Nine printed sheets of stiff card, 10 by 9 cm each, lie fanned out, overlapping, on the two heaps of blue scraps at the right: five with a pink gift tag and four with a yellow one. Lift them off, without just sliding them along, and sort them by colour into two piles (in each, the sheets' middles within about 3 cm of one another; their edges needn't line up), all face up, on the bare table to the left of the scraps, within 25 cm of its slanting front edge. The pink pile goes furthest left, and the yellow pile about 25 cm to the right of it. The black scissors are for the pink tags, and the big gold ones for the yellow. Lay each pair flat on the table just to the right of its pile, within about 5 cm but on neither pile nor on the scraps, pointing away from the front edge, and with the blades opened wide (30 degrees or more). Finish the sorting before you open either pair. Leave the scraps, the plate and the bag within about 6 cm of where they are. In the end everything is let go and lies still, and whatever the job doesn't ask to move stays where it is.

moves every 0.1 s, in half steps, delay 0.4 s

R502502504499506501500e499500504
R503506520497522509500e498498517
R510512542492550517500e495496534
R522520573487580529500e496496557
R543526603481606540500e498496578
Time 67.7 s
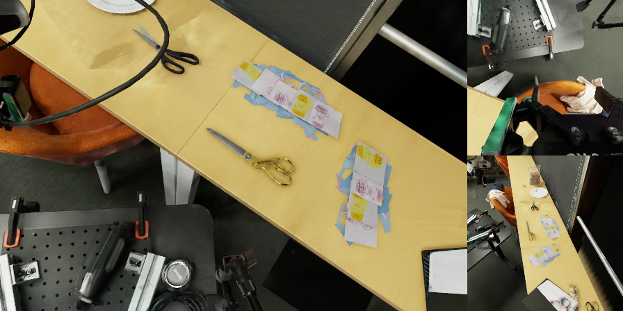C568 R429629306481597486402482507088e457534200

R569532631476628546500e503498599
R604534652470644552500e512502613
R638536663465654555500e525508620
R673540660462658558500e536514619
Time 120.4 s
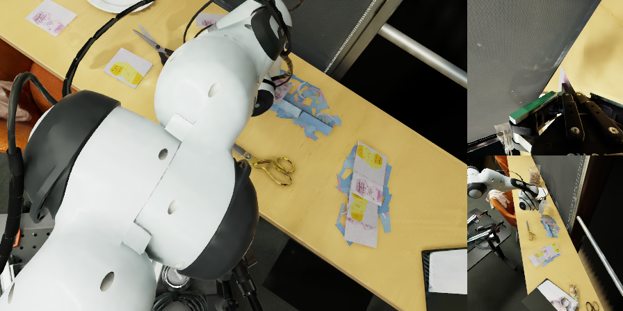C568 R520684411485546587508589455002e495584274

R292524546500458506498e443564540
R294530532497460506498e439566536
R301530516497460506498e440564532
R294528503495456506498e441564527
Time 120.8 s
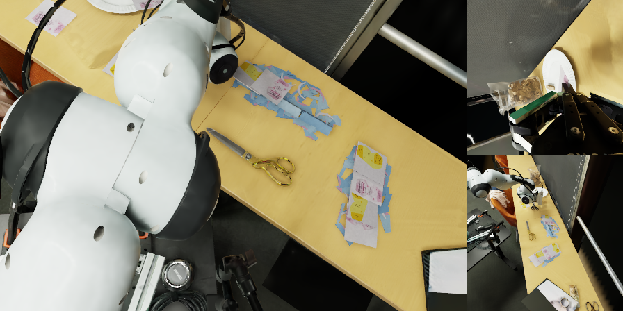C568 R475686424453543577521590463002e485592282

R309530496494460503498e441562524
R346528495494470503498e448556520
R398520500497482503498e464544512
R452512507497492503498e482532508
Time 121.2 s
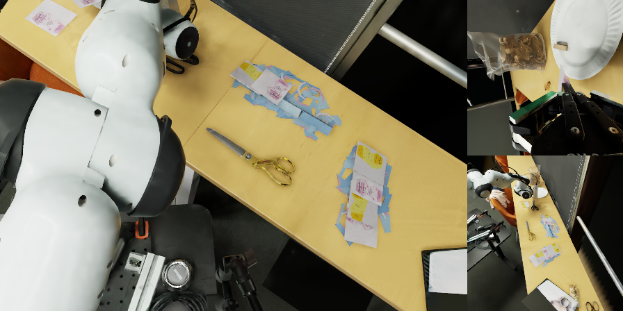C568 R441690425435543562529590468002e476599287

R488506510
R505500513
R506500511
R505500510
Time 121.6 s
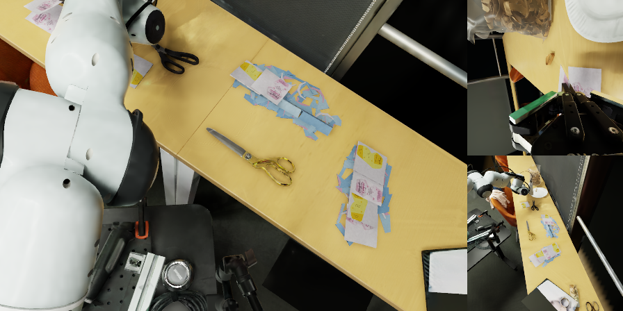C568 R419693423427544551534590471002e469604289

R500502508
R500502508
R499502507
R499502504
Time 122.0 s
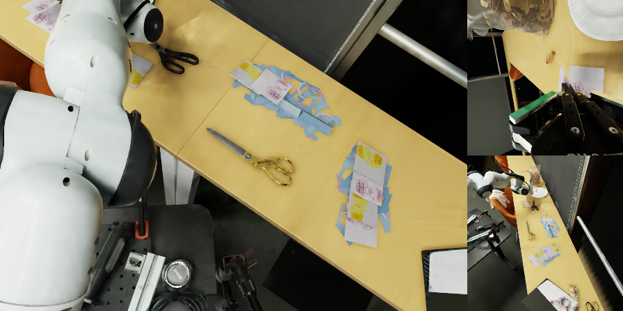C568 R420693423426544551534590471002e469605289

hold
hold
hold
hold
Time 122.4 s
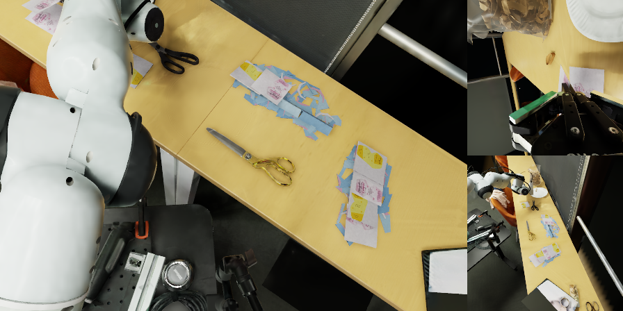C568 R420693424426544551533590470002e469606290

R500514497
R500530497
R501546499
R500556500
R500552503
R497542506
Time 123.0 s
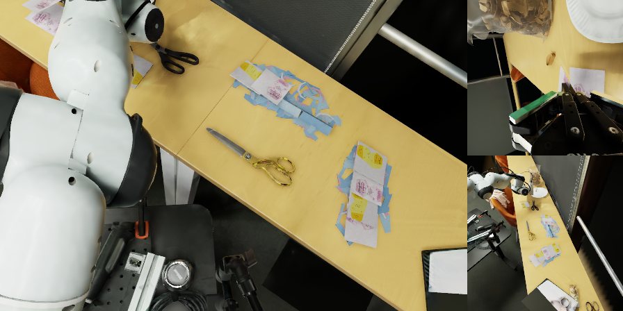C568 R420694424426544551532590470002e469608290

R495528506
R493514507
R492506506506498497527
R492502506506498497527
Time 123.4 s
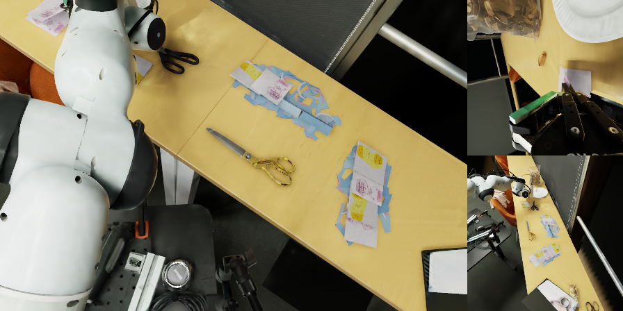C568 R421702423426544551531589468002e469612290

R492500503503498497527
R493502502503498497513
R493502502
R494504500
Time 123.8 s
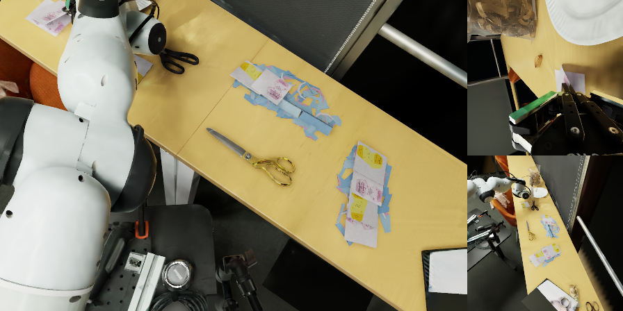C568 R421704424426544551531590468015e468615290

R497504500
R500504500
hold
hold
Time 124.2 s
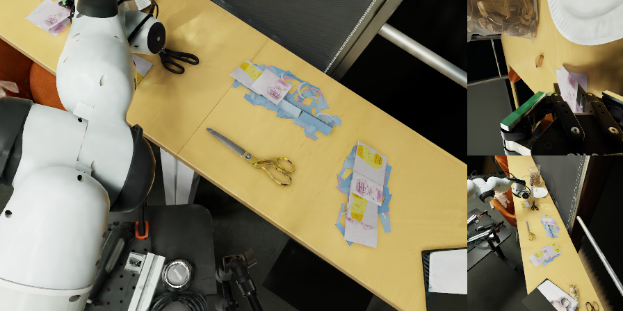C568 R420703424426543551531590469029e468615290

hold
hold
R510498490
R521496481
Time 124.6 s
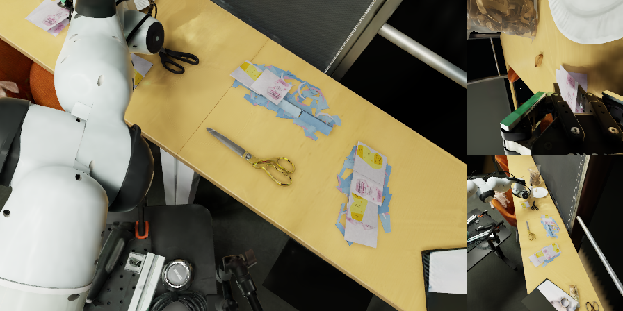C568 R420704424426544551532590470029e467616290

R530496471
R537494461
R535472456e538424489
R530446454e538404486
R523422455
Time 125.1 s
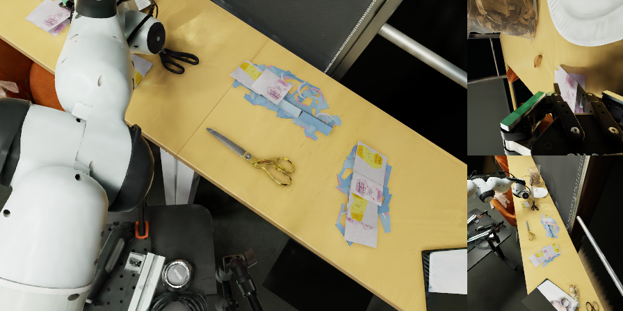C568 R422705424427544551533589470029e468615290

R518408457
R511426459
R507452460
R505476463
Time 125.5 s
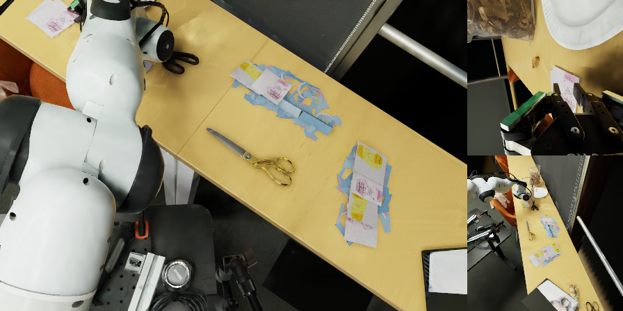C568 R427703422426543553532590471029e471611289

R503492467
R502496472
R502496474
R498498476
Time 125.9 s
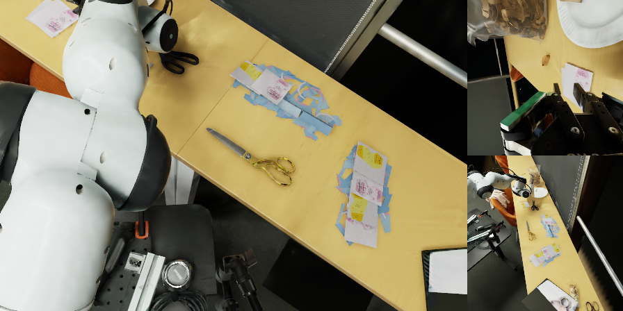C568 R428694421426543552533590472029e473603288

R494504480
R491506486
R493508493
R494506500
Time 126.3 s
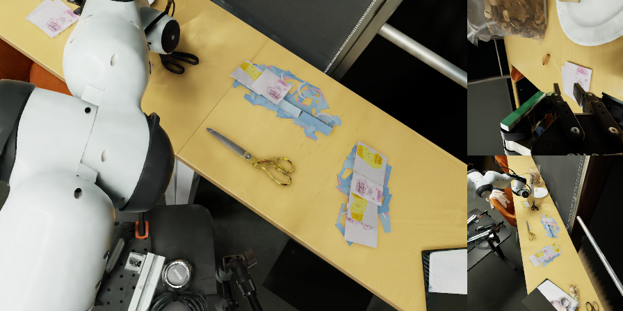C568 R429693418427543552532590470029e475600287

R499504504
R500500506
R500500508
R500500508
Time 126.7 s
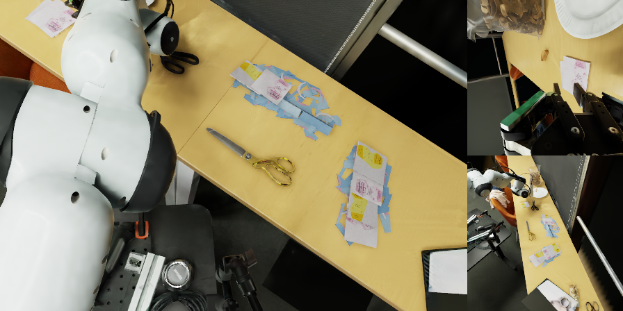C568 R428693416426544551532590469029e475597287

R500500508
R500500508
R502500507
R500502506
R499504504
R499504504
R497504503
R520506502500504500500e506502500
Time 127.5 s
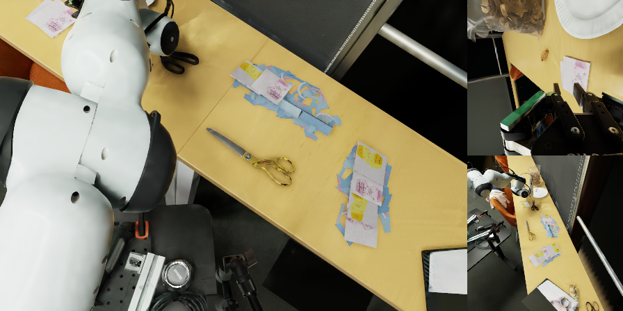C568 R428693416426544551532590470029e475597287

R579506498500514500500e525488491
R669508489500530497500e552468477
R771508466497548494500e582442456
R725500459497538494500e572440458
R773492417493548493500e584414439
R816488372488560492500e587392420
R741488384488548492500e560402433
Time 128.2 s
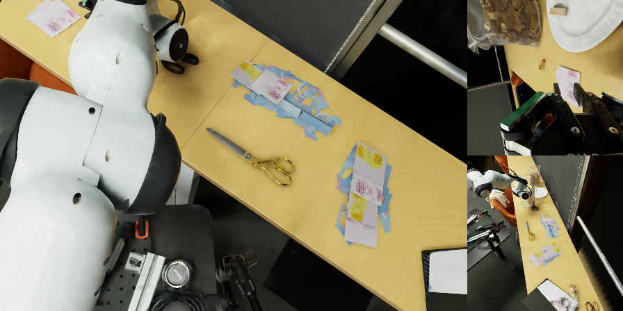C568 R446695418434544561529590466029e480596285

R778486336487556490500e567392414
R673486372489538495500e539414435
R717490325486550492500e541406421
R741490285483560492500e540402408
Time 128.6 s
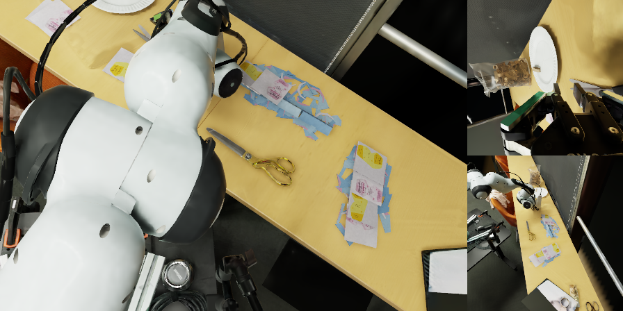C568 R493697409455547576520588457029e492590278

R684490319484548493500e527416424
R676482301487548496500e524416416
R641480312489544498500e515422423
R603484341489536498500e504434438
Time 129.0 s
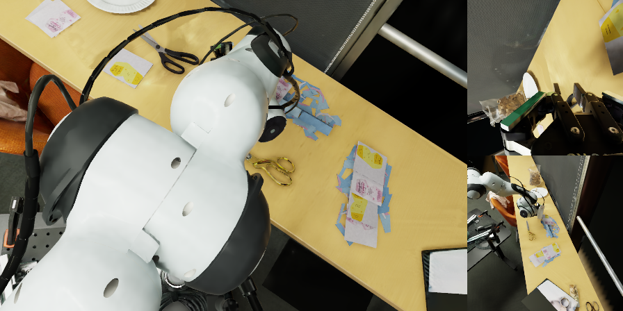C568 R530697389479552583510586449029e501581268

R550484391490522499500e497448456
R507484438493510499500
R484486471494502500500
R477488481
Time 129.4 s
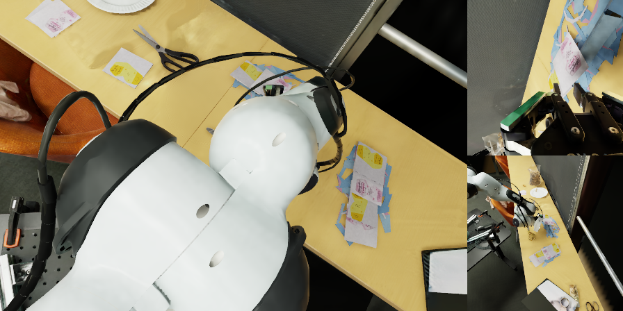C568 R556697366499555584499584445029e506574260

R481490482
R484490479
R487488482
R491488486
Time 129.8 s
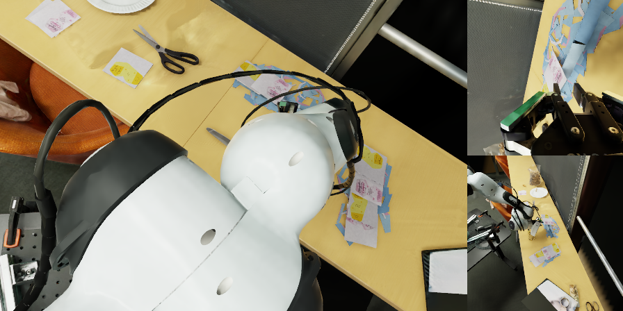C568 R561696358505556583496583444029e506571256

R496490493
R498496496
hold
R503506503
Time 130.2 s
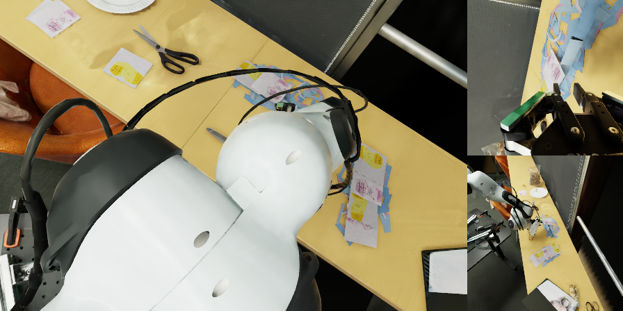C568 R560695356505558581496582442029e505569256

R504506504
R504504504
R504504504
R504504504
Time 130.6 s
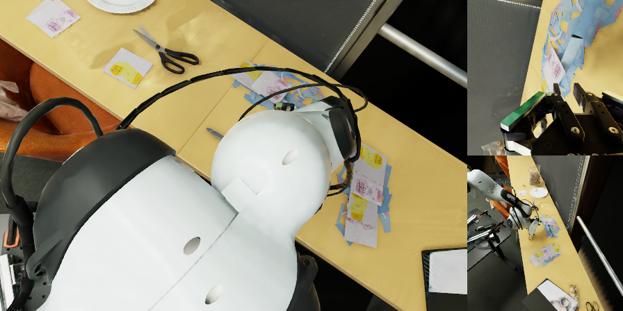C568 R559694355505558581496581442029e505568255

R504504504
R504504504
R504504504
R503514511
R503524517
R504534523
R504540525
R504542528
R504542528
R505540530
R504540531
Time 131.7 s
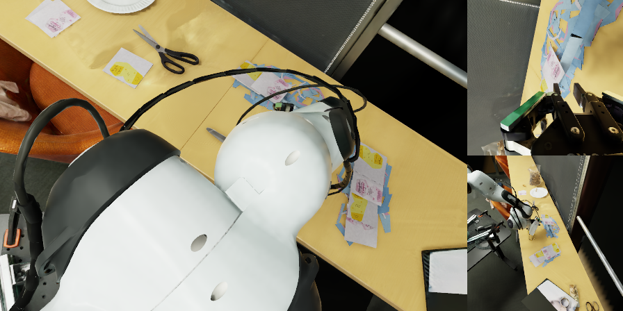C568 R559697357504558582495582442029e506570256

R505530535
R504522539
R506516544
R506512544
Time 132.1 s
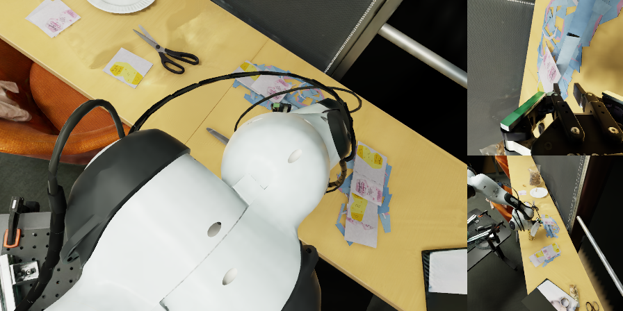C568 R559702360504557582494582443029e508575258

R504510534
R504510531
R504508528
R505508527
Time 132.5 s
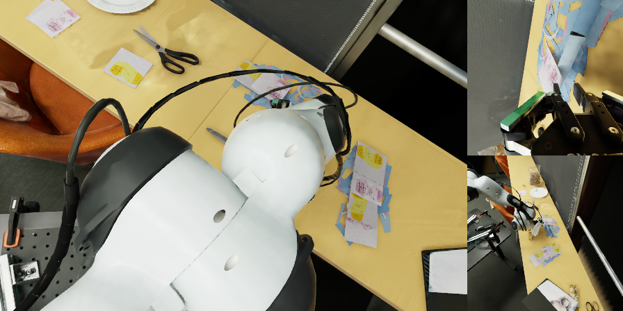C568 R559704364504557582496582443029e508578260

R502508527
R501510523
R501510523
R501510523
